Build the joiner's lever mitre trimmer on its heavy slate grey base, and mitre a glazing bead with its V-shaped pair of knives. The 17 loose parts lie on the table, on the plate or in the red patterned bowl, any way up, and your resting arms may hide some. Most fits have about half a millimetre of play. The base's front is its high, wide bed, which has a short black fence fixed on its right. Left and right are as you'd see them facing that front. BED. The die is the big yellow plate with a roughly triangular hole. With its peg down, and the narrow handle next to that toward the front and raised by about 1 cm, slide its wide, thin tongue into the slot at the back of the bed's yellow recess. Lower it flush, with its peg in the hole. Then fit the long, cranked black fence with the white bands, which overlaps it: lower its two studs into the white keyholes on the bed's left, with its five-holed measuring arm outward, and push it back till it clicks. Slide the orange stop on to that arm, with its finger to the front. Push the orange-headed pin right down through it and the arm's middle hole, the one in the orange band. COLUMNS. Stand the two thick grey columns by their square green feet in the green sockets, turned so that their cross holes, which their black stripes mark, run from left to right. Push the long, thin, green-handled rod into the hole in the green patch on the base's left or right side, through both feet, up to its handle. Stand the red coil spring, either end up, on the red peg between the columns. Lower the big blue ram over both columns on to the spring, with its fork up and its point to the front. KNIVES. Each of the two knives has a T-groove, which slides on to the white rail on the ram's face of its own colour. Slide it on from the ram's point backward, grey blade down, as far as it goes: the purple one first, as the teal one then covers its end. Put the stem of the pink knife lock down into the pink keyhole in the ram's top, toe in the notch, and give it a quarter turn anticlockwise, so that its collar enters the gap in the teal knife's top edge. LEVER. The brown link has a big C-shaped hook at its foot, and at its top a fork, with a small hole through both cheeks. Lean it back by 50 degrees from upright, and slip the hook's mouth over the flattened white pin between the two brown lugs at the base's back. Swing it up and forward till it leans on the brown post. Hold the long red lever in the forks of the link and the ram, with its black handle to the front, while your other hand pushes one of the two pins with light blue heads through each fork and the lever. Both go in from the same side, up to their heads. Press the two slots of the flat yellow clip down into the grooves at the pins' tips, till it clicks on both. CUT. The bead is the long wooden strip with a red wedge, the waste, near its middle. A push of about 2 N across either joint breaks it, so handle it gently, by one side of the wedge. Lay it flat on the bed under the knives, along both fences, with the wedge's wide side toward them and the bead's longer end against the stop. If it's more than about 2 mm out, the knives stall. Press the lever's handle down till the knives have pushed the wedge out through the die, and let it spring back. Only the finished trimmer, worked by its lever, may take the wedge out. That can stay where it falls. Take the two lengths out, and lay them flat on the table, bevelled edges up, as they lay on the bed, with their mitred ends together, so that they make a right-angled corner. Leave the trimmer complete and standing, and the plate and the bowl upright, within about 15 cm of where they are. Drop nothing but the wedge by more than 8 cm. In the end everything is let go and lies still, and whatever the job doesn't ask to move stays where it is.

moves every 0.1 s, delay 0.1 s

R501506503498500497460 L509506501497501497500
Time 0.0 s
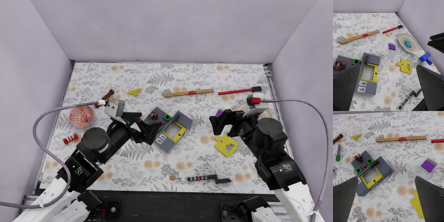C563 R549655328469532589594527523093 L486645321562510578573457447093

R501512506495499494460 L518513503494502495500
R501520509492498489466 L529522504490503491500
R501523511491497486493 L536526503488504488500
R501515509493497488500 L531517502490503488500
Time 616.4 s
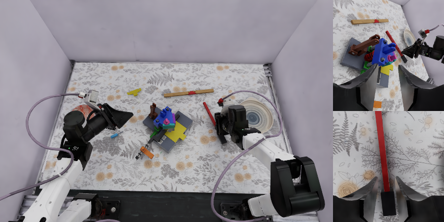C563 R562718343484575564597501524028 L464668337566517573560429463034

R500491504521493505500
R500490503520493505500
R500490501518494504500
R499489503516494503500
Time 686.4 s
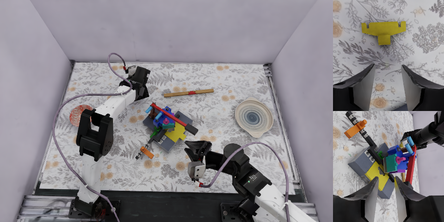C563 R516680305411529536502425566026 L463717385480580556594499534043

R499507495 L492490506505496502500
R499503497 L492491506505496502500
L493491505504496501500
L495492503503497501500
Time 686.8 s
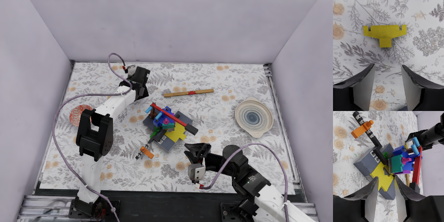C563 R515682304410530533500426567026 L462716386478579558593499536043

L497495501
hold
hold
L501503499
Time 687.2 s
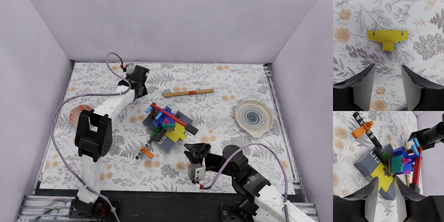C563 R515682304410530533500426567026 L460714387476577559592499538043

L501503499
L501503499
L501503499
L501503499
L501503499
L501502499
L501503499
L501502499
L501502499
L501502499
L501502499
L501502499
L501502499
L501502499
L500507502
L499512505499502500500
L498517507
L497522509
L496525511
L495524512
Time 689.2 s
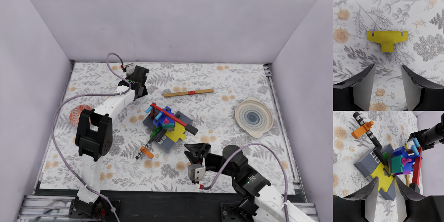C563 R515682304410530533500426567026 L460716387477577559593499538043

L496518511
L497514512
L498510513
L498509514
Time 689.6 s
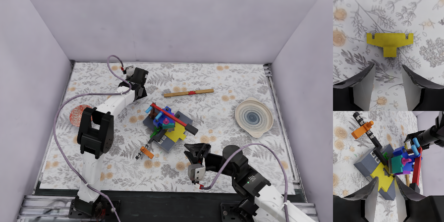C563 R515682304410530533500426567026 L459721388476578558593500538043

L498509514
L498509514
L499507512
L499506511
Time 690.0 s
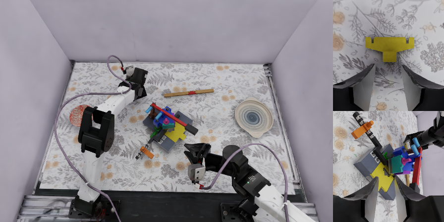C563 R515682304410530533500426567026 L458723390476578558593500538043

L499505510
L500504510
L500504509
L499504509
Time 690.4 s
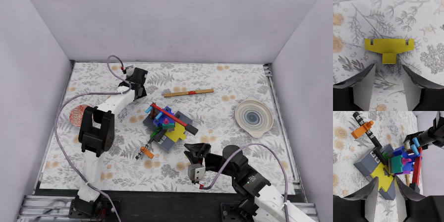C563 R515682304410530533500426567026 L458723390477578558593500538043

L500504508
L499504507
L500503505
L500500502
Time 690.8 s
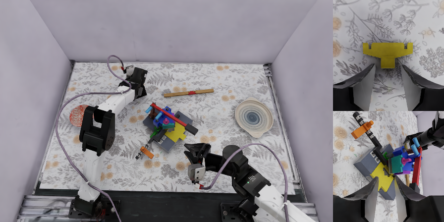C563 R515682304410530533500426567026 L458724392477578559593499537043

hold
hold
hold
L500500499500501500460
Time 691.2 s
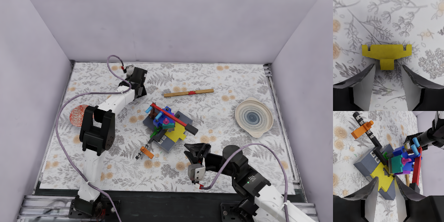C563 R515682304410530533500426567026 L458724393478577559593499536043

L500500499500500500460
L500500499500500500469
L499501499499500500479
L500501499499500500479
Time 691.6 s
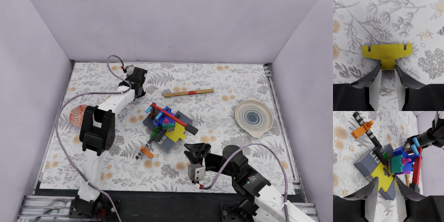C563 R515682304410530533500426567026 L458724393478577560593499536021

L500501499499500500479
hold
hold
hold
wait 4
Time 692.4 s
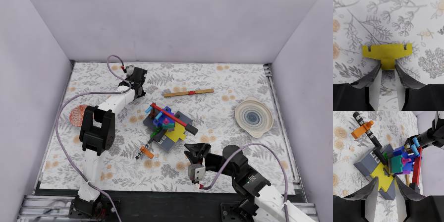C563 R515682304410530533500426567026 L458724393478578559593499536021

R501500502499501500500 L500496500
R502500503 L500491500
R502500503 L500484500
R502500502 L500478500
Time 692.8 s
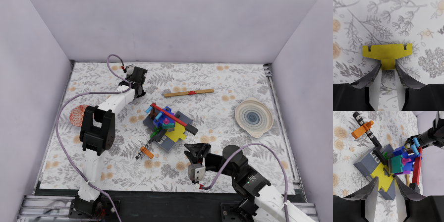C563 R515682304410530533500426567026 L458724393478578558593500536021

L505471497500502499490
L509466494499504499490
L516458488498507498490
L522450483497510497490
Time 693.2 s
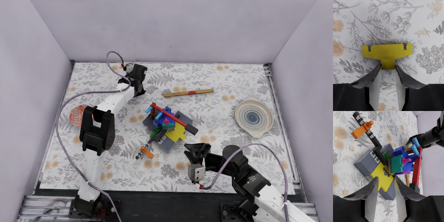C563 R515682304410530533500426567026 L459720392478580557594500535021

L520454485499509497490
L522447481499511496490
L525444478499513496490
L525444476498514495490
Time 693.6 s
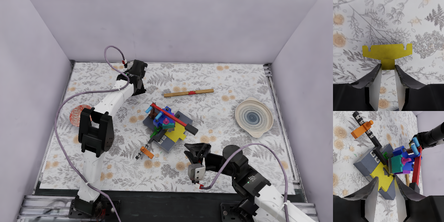C563 R515682304410530533500426567026 L462713388484583553596500529021

L526441473498516495490
L525441470498516494490
L522445470498516495490
L521446467498516494490
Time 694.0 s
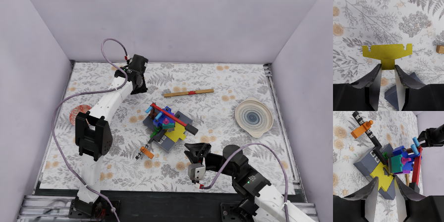C563 R515682304410530533500426567026 L467702382493586551598497518021

L520446465498517494490
L519449465498517494490
L519448463498518493490
L519447462499519493490
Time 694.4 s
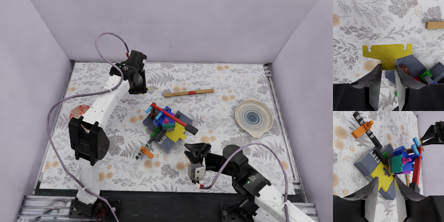C563 R515682304410530533500426567026 L470691375504588547600493505021

L517453464499517493490
L517453462499518493490
L518453460499519492490
L516460464500516493490
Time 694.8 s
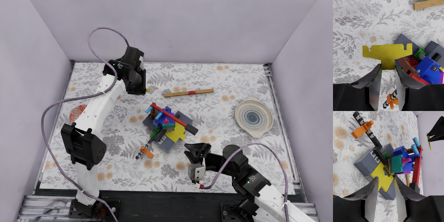C563 R515682304410530533500426568026 L472682367514589543599488492021

L517459461500518492490
L517458458500519491490
L516463462500518491490
L517462458500520490490
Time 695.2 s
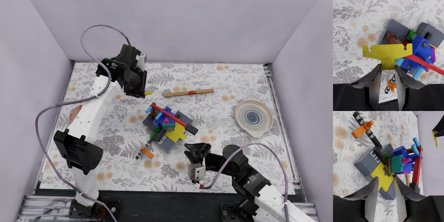C563 R515682304410530533500426568026 L474674359524589537596482480021

L519461455501522489490
L518466459501520490490
L521468454501522488490
L523472450499524487490
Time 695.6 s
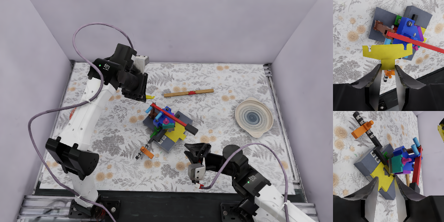C563 R515682304410530533500426568026 L477666350537587532590475466021

L520480458499519490490
L524486456498521489490
L528492453497523488490
L532501450494524487490
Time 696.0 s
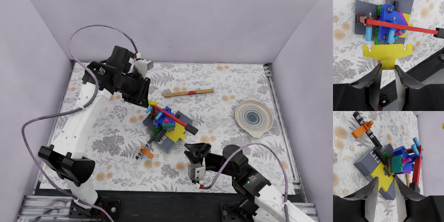C563 R515682304410530533500426568026 L481662340548585523582467452021

L536505451494524487490
L534505458495520488490
L533510462495518489490
L532514465495515490490
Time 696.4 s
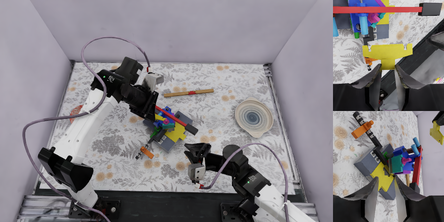C563 R515682304410530533500426568026 L488667328556583505569457442021

L529515467495513491490
L528517468495512492490
L526515471496510493490
L521509476497508493490
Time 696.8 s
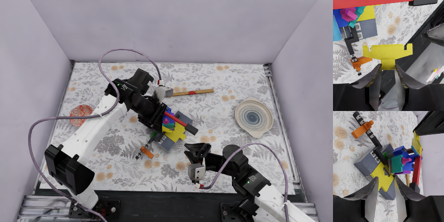C563 R515682304410530533500426568026 L494676320557581492562450440021

L519506478497507494490
L516504480497505494490
L515505480497505495490
L513506479496504496490
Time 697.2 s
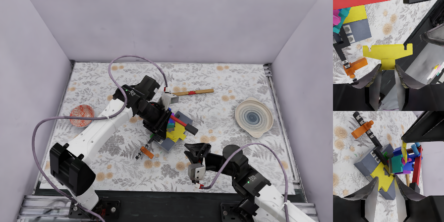C563 R515682304410530533500426568026 L498681316558581487559448438021

L512503481496504496490
L511502482496503496490
L510501483496502496490
L509502483496502497490
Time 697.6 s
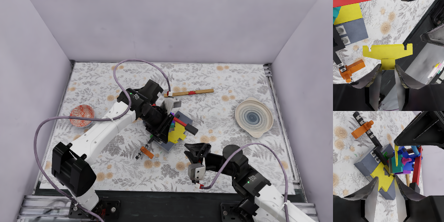C563 R515682304410530533500426568026 L499684314557581485557447437021

L509502483496502497490
L509502483496502497490
L508501484496502497490
L507499485496502497490
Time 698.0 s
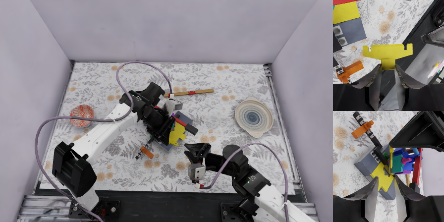C563 R515682304410530533500426568026 L500686312556581483557447438021

L507497487497501496490
L506497487497501496490
L506497487497501497490
L506495487497502497490
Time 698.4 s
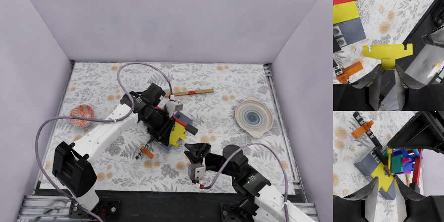C563 R515682304410530533500426568026 L500687312556581483557447438021

L506494489497501497490
L504494492498501497490
L501495496
L500496498
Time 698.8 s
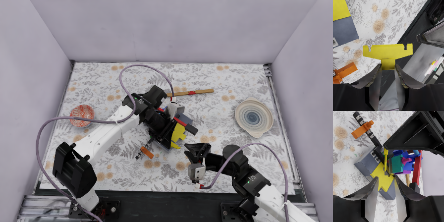C563 R515682304410530533500426568026 L502686309558579479555444439021

L499498500
hold
hold
hold
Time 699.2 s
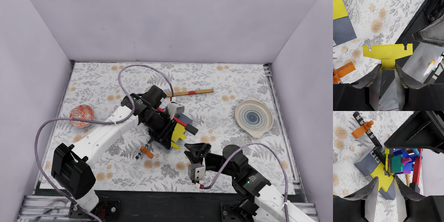C563 R515682304410530533500426568026 L502685309559578479555443439021

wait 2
R495502501500499501500
R490503501499499502500
R486504502499498503500
R485501503500498504500
R484498503502498504500
R483497502503499504500
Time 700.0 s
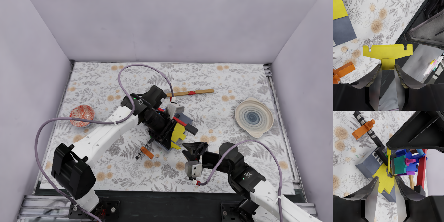C563 R513685305410531532501429570026 L502685309559578479555443439021

R486496501503499503500
R488495502503500503500
R489495503503500503500
R489495503503500503500
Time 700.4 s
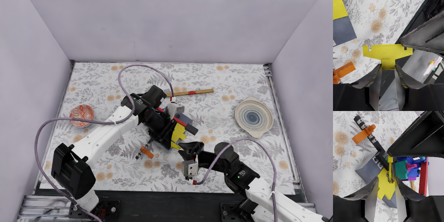C563 R510686306410530531500429570026 L502685309559578479555443439021

R489495503503500502500
R490494503503501502500
R491492503503501502500
R492493502503500502500
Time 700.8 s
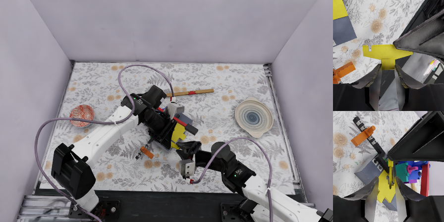C563 R508687307410530531500429570026 L502685309559578479555443439021

R494494501503500502500
R495494501503500502500
R496494500503500502500
R497495500502500502500
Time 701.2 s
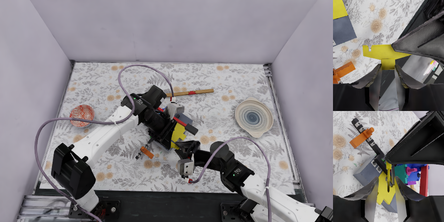C563 R507686307409529531501428570026 L502685309559578479555443439021

R497495499
R497496499
R498498499
hold
